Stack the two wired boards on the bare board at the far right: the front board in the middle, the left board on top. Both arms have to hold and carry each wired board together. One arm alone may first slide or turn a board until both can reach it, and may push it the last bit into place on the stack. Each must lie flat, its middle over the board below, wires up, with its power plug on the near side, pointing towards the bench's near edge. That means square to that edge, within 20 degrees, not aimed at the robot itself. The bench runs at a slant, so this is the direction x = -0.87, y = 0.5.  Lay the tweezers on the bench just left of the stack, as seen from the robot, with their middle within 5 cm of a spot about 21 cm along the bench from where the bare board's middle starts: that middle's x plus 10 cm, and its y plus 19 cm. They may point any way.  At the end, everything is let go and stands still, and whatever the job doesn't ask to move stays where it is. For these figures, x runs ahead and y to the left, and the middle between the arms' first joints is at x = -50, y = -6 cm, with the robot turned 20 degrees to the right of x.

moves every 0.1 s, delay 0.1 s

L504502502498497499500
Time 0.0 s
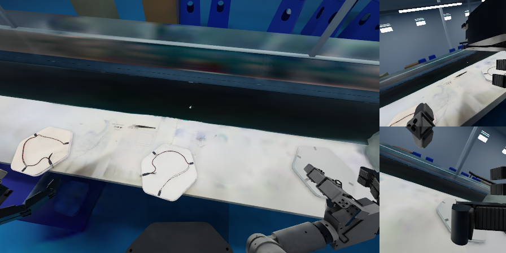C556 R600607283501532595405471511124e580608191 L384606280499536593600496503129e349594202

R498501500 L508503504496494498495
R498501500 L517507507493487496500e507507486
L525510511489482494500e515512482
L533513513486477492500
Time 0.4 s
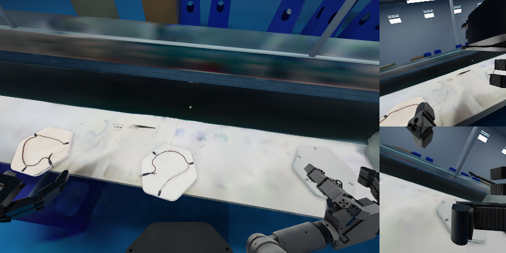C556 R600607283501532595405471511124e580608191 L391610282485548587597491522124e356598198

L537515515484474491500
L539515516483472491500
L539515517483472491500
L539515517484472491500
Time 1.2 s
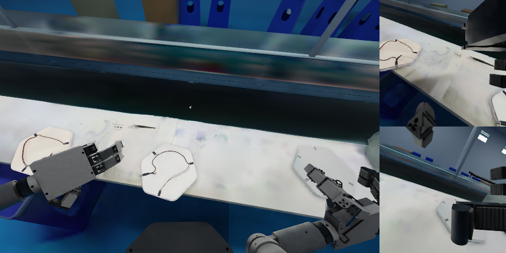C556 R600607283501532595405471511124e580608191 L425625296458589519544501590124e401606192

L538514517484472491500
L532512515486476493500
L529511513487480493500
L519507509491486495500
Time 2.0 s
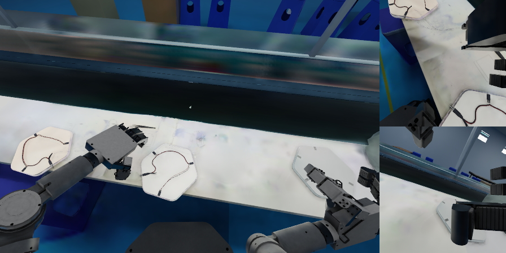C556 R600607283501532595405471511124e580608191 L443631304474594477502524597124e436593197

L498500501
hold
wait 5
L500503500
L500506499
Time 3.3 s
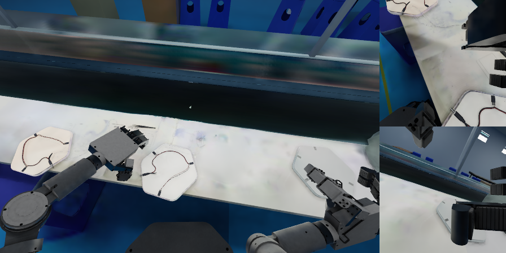C556 R600607283501532595405471511124e580608191 L443638304473594478502524597124e431596195

L500520498
L500518498
L500513499
L500508500
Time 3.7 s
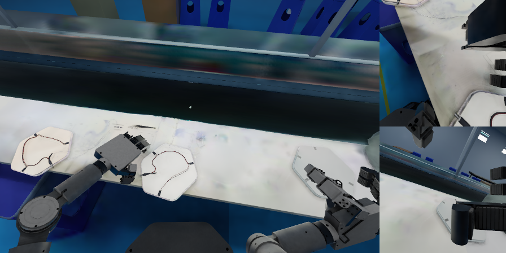C556 R600607283501532595405471511124e580608191 L443645303473594478502524597124e428599194

L500504500
hold
hold
hold
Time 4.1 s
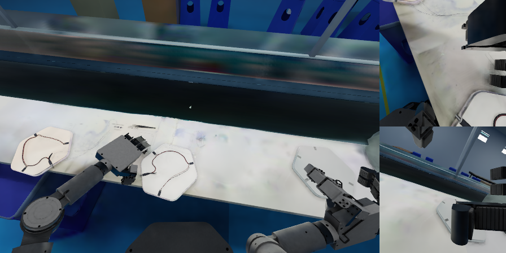C556 R600607283501532595405471511124e580608191 L443646303473594478502524597124e427599194

hold
L501501500
L501502500
L501502499500501499500
L500503499
L500503500
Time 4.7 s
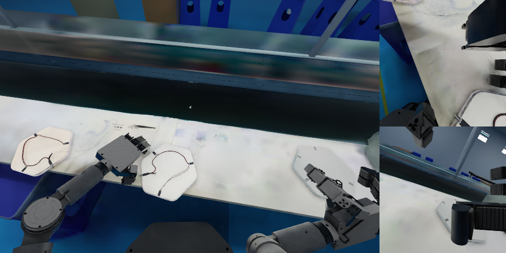C556 R600607283501532595405471511124e580608191 L443646304474594479503523597123e426599194

L500500500
L500500500
hold
L500500500
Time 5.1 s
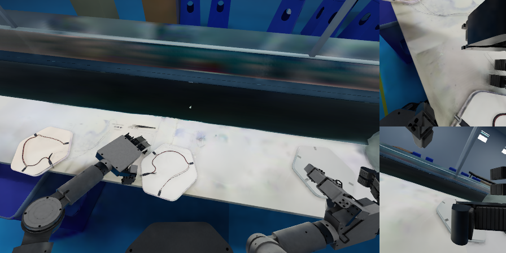C556 R600607283501532595405471511124e580608191 L443646304474594479503523597123e426600194

L500499500
hold
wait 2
L500499500
L501498500
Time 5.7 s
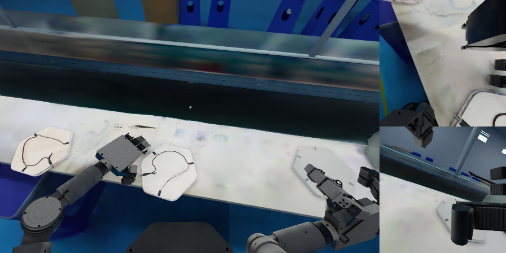C556 R600607283501532595405471511124e580608191 L443646304473594479503523597124e426599194

L503498498
L504498497500499501500
L505499494
L508499492
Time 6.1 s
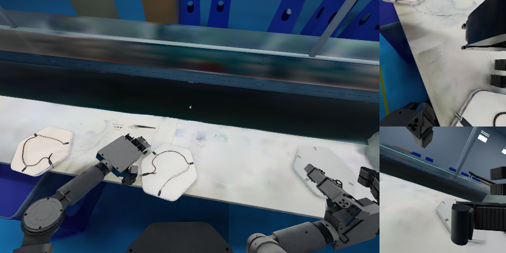C556 R600607283501532595405471511124e580608191 L444646302472594478502523597124e428599192

L510500488
L511500484500499500500
L513500481500498499500
L514500480
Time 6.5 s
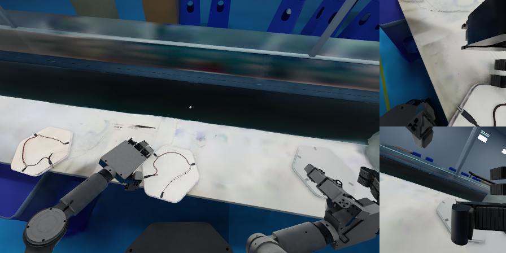C556 R600607283501532595405471511124e580608191 L449646296473594478501523597124e430597186

L513501482500498500500
L511500484
L508500488
L505500493
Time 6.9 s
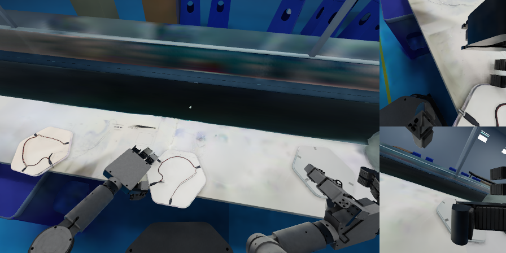C556 R600607283501532595405471511124e580608191 L453646290473594478499523597124e433595180

L502500497
hold
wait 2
R495502501498497498500 L499497501
R490504502497494496500 L498494502
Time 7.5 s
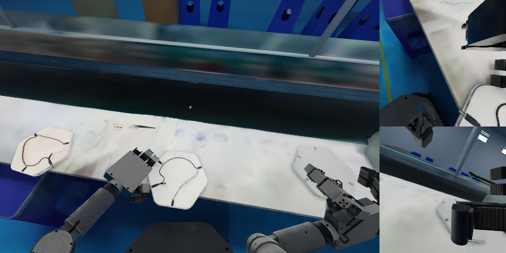C556 R599607283500533594405472510124e581609190 L454645289473594478499523597124e434594179

R479508505494488492500 L495489504
R470511507491483489500e508500482 L492484506501500498500
R461514508488477486500e513500479 L489486505504503492500
R455517509486474483500 L487490505507506488500
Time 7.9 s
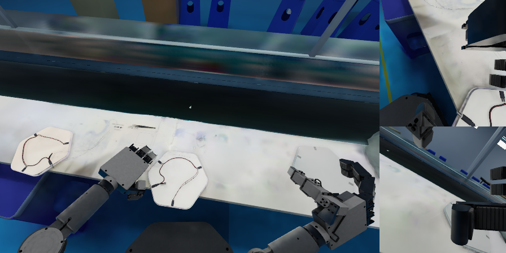C556 R587611286483546587402487488124e585609185 L451640291479596480502521598124e429596179

R453518509486473482500 L489498503510509485500
R473510505493484490500 L492502501508507487500e436522497
R474510505493484491500e510498490 L494504498507507487500
R480508504494488493500e503498489 L493503499507506488500
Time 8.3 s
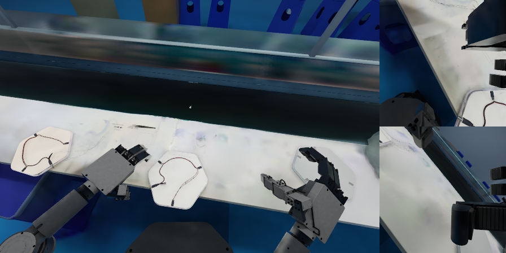C556 R572617289470563572409503459124e594609181 L448640291496600496517505598124e408605178

R473510505492484490500 L488510499508508482500e481503501
R460515509487477485500 L489514498512511477500e493503512
R452517510486473483500 L491512499510508479500
R453516510487472483500e515499506 L493510501507505486500
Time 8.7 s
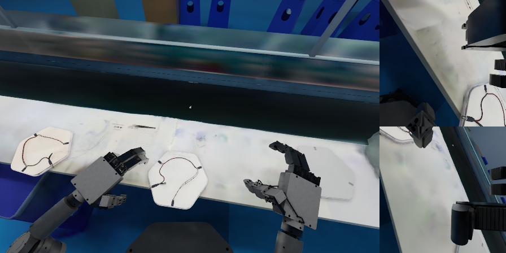C556 R557623291467580550427511433124e599608181 L443646290522597509527485595124e399607181

R454516510487473484500e508500509 L497509501504503494500
R451517510486473484500 L499506501
R457518509487475486500 L499503501
R461517508489478488500
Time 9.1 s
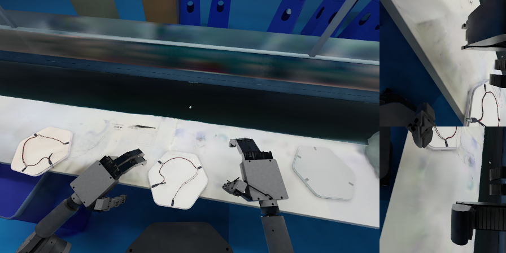C556 R537631295476595520462510408124e604608190 L443649290528595511529481594124e398607186

R471517506491484491500e504498534
R480515505494489495500e500498523
R490512502497495498500
R498507501
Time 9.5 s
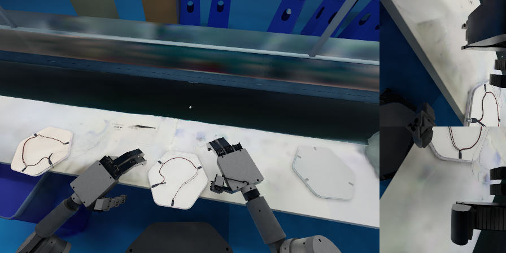C556 R528637297483598507480504402124e605608201 L443649290528595511529480594124e398607186

R500503500
hold
hold
hold
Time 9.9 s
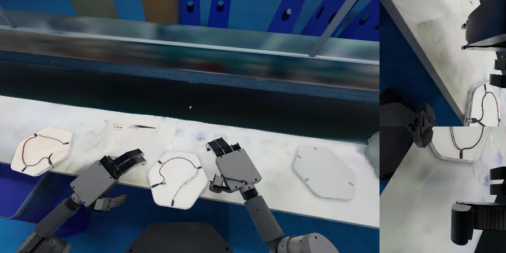C556 R528638297483598507480504402124e605608201 L443649290528595511529480594124e398607186

R500504500 L501504500
R501508500 L501508499
R502515500500499499500 L501515499501500499500
R502521500 L501521499
R502518500 L501516499
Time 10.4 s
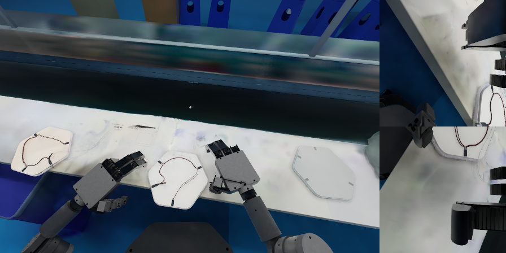C556 R528644297483598507480504402124e605608200 L443655290528595512529479593124e399607189

R501511500 L501510500
R500505500 L500505500
hold
hold
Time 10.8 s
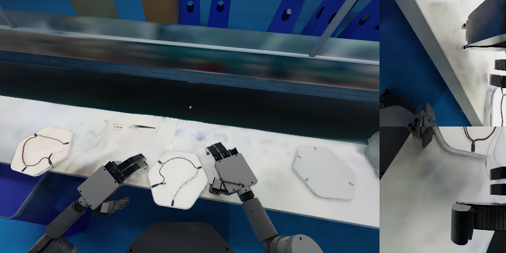C556 R528647297484598507480504402124e604608199 L443658290528595512529480593124e399607191

hold
R500501500
R500502500
R501502500
R501502500
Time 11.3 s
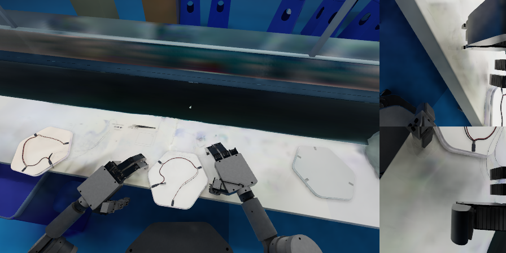C556 R529647297484598507480504402124e603608199 L443658290528595512529480593124e399607191

R500502500
R500503500
R500503500
hold
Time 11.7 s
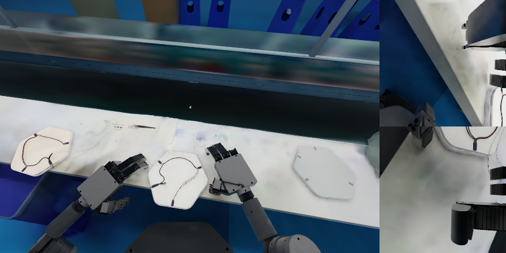C556 R529648297484598507480504402124e603608198 L443658290528595512529480593124e399607191

R500502500
R500502500
R500502500
R500502500
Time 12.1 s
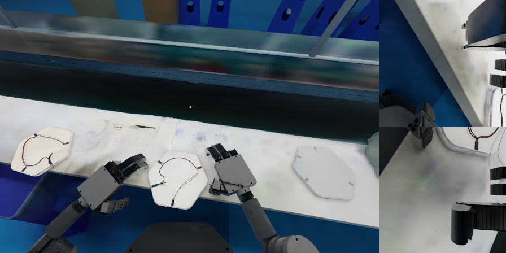C556 R529649297484598507480504402124e603608198 L443658290528595512529480593124e399607191

R500502500
R500503500
R500503500
hold
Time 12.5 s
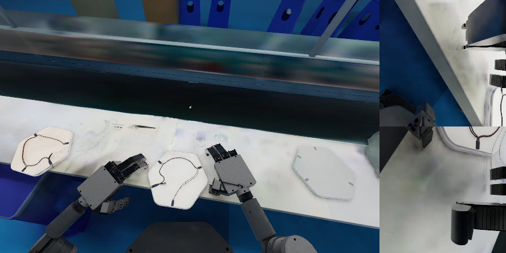C556 R528650297483598508480504402124e603608198 L443658290528595512529480593124e399607191

R500500500
hold
hold
hold
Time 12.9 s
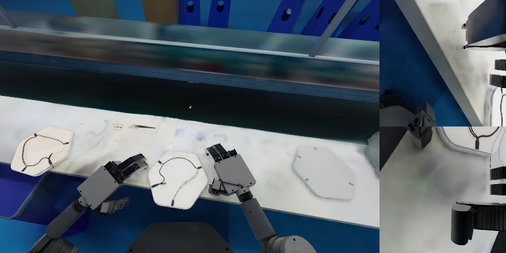C556 R528650297484598508480504402124e602608198 L443658290528595512529480593124e399607191

R498499499 L501501500
R497497498 L501501500
R495496498 L501502499
R492495498 L502503499
R492496501 L505502497
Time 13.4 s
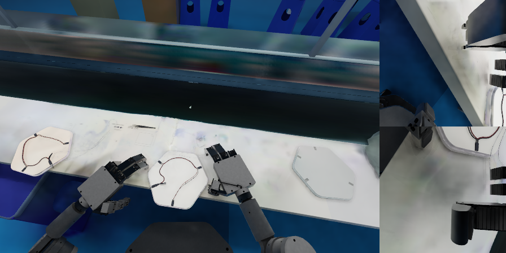C556 R527649297484598508480505402124e601608198 L443659289528595512529480593124e400607191

R492499504 L507500495
R492500506 L507500494
R492499507 L508501494
R494499505 L506501495
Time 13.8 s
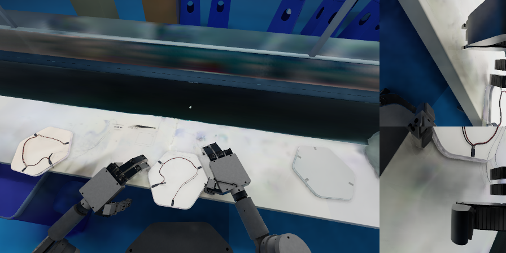C556 R524649298484598507480504402124e599609200 L446658288528595513529479593124e401607190

R496499503 L504501496
R499499501 L502501498
R500499501e496501497
Re496501496
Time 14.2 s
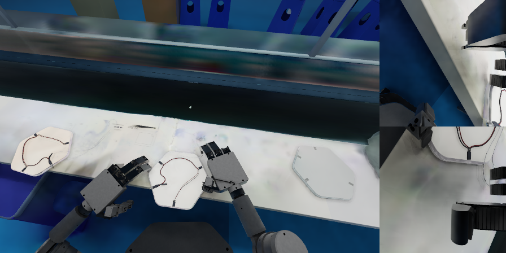C556 R523648299485599508480505402124e597609200 L446658287528595513529478593124e402607189

hold
hold
hold
R500500502 L500500498500502500500
R501500505500499501500 L499500496500503500500
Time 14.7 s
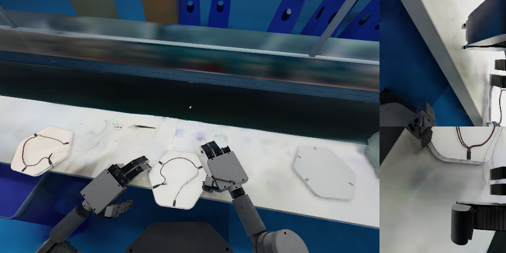C556 R523648300485599508480505402124e597609201 L447658287528595513529478593124e401607189

R501500510500497501500 L498500492500504500500
R501499515500496500500 L497500489500506501500
R501499518500495500500 L496500488499507501500
R501499519500495501500 L497501487499507500500
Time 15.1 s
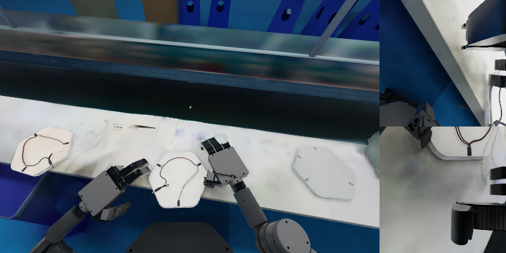C556 R524648305484598507485504401124e599608206 L445658284529595511536479591124e397607189

R500499519500495500500 L498501486500506500500
R498500518500495500500 L499500486500505500500
R497500519500495500500 L501500485500503500500
R496499518500495500500 L503501484
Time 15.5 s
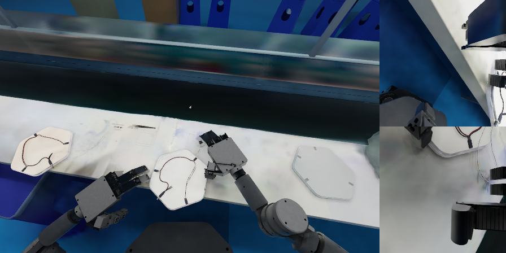C556 R523648313483598505493504400124e600605215 L445658278529595508543479588123e394608187

R495499518500495500500 L504501483
R494499518500495500500 L505501483
R492499518500495500500 L508501481500497500500
R491500517500495500500 L510500480500494500500
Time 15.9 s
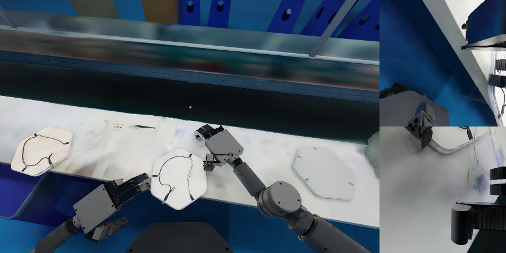C556 R520648321482598503500503400124e597603222 L448658270529595510542478588123e397606178

R489499517500495500500 L514501477499489500500
R489499516501495500500 L516501476499485500500
R488499515501495500500 L519500475499484499500
R486500514501494498500e498485528 L521500474499483499500
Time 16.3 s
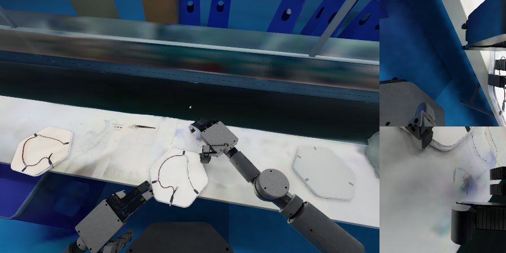C556 R515648327481598502507503400122e592599229 L454658261526595515524478595123e409601165

R487500515501494498500e507479537 L521501477499484499500
R489500516502495498500 L523500480499485498500
R486499513501495499500 L520501484499490499500
R486499511501496499500 L517500487499494499500
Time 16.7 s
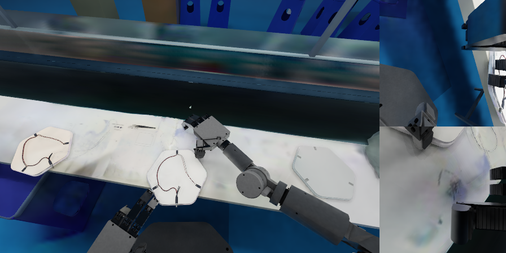C556 R508648333481598500515503401122e590592240 L464658253524595520504479598124e424593158

R490499508501497499500 L509500491500497500500
R495498507 L504500494
R501500506 L499500495
R505499507 L495501494
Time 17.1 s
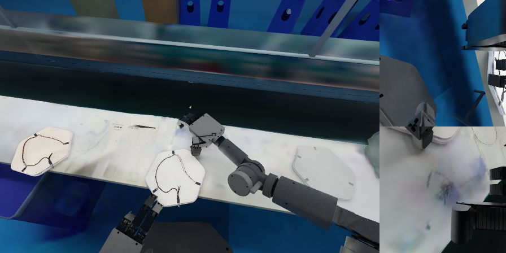C556 R506648335481598499518503402123e587587246 L466658250523595520501479598124e427590157

R505500505 L495501496
R504500503e498501498 L496500497
R502500502e497503497 L497500498
hold
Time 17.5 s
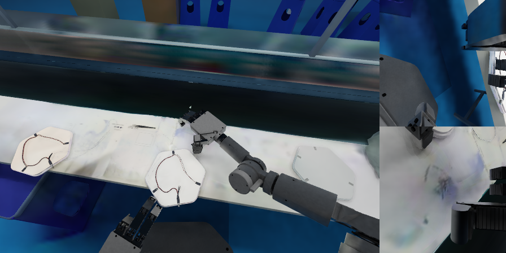C556 R508647338481598500517504402123e586586247 L465658248523595520502479598124e427590156

hold
hold
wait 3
R501501498 L497502501
R502501497 L494503502500501500500
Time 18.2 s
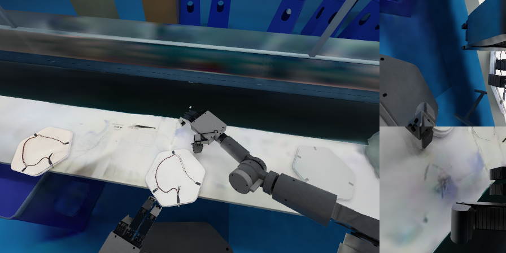C556 R507648337481598500518504402123e587587246 L464659248523595520501479598124e426591156

R504502494 L487507504500502499500
R506503491500499500500 L481510506500502500500
R504503490 L483509506500502500500
R503504490 L486508506
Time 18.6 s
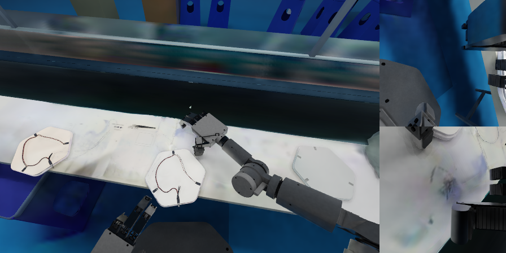C556 R509649334482598501519504402123e589590243 L458662249524595519504480598124e422594157

R497503491 L494504505500501500500
R493502492 L500501505
R492500493 L503500504
R492500493 L504499504
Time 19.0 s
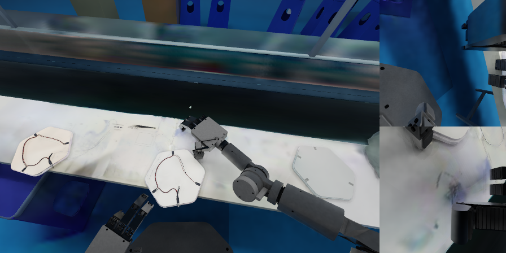C556 R507649331482598501519504402123e590593240 L456663251524595519505480598124e420596159

R493500495 L505498504
R496500497 L506498504
R497498497 L506496504
R497496497 L505494504
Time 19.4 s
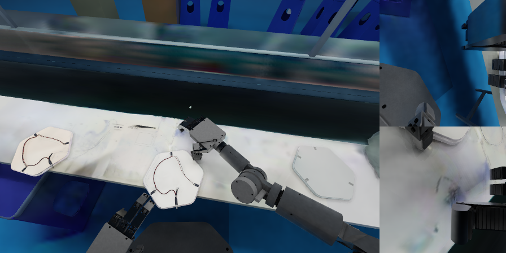C556 R507649330483599502518505402120e588594237 L458663253524595519505480598121e421595159

R496491497 L504490502
R497487498 L503486501
R498486498 L502485501
R498486497 L501485500
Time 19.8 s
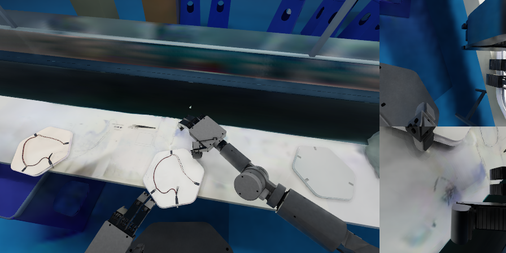C556 R507644330484599503518506402119e586597233 L459658254524595518505480598118e423593157

R497489497 L501489500
R497493498 L501493500
R498497498 L501496500
R498500498 L501498500500501500505
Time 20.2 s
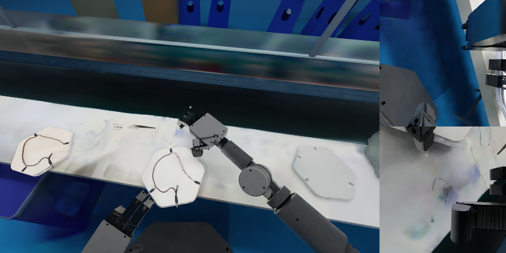C556 R507641330484599502518505402118e582599229 L459655254523596518505480598118e423592154

R498501498 L501499500500501500505
R498500499 L501499500500500500505
L501499500500500500505
R499500499 L501500500500500500505
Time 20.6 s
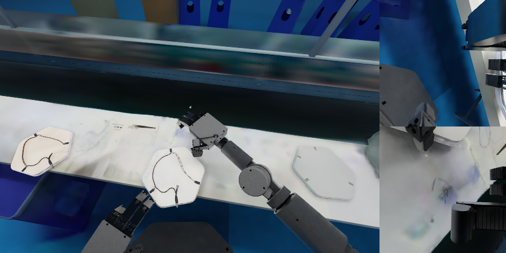C556 R506641330484599502518505402118e582599229 L459655254523596518505481598118e423592154

R499500498 L501500500500500500505
R498500498 L501499500500500500505
R498500499 L500499500500500499505
L500499500501500499505
R498500499 L501499501501500500505
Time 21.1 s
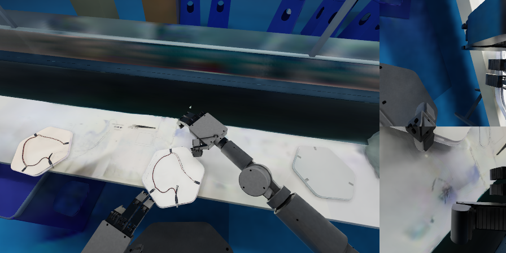C556 R506641329483599502518505402118e582599229 L459655253524595518505480598117e423591154

R499500499 L501499501500501500505
L501500500500501500505
R498500498 L501500500500500500505
R498500498 L501499500500500500505
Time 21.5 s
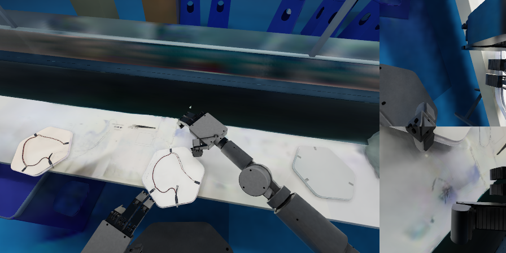C556 R507641329483599502518505402118e582599229 L459655254523596518505480598117e423592154

R498500499 L501499500500500500505
R498500499 L501499501500500500505
L501499501500500499505
L501499500500500499505
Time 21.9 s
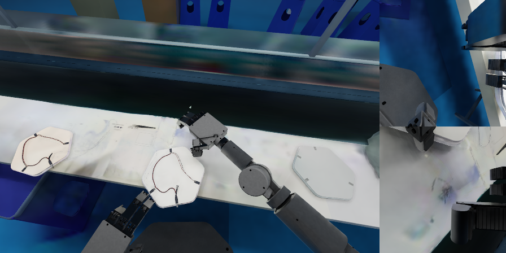C556 R506641330483599502518505402118e582599229 L459655254523596518505481598117e423591154

R499500498 L500499500500500500505
L500499500500500500505
R498500499 L501500500500501500505
R498501499 L501500500500501500505
